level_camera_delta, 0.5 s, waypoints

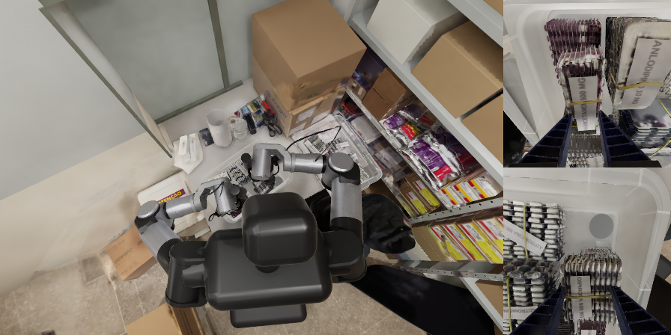R 37 1117 324, 10 99 10, 68 1 -74, 58. L -47 1140 248, 19 97 15, -61 0 79, 36. Camera 1229, -2 95 33, 100 2 0

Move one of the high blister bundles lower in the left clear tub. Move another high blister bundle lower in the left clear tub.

R501526498499500500513 L499508500500501500513
